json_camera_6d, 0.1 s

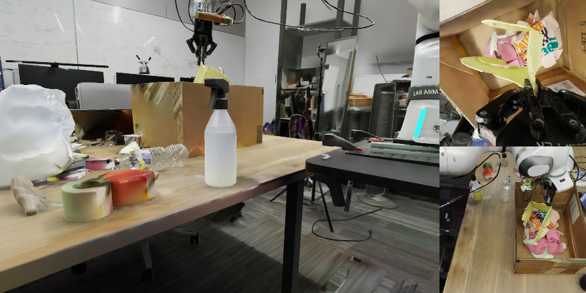R -79 -355 1074, -9 97 25, -91 2 -41, 8. Camera 199, 0 -98 -18
{"arm": {"position": [-0.079, -0.355, 1.074], "rotation": [0.405, 0.260, -0.877, -0.910, 0.020, -0.414], "gripper": 0.008}}

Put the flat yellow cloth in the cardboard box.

{"arm": {"position": [-0.081, -0.314, 1.083], "rotation": [0.429, 0.250, -0.868, -0.899, 0.032, -0.436], "gripper": 0.000}}
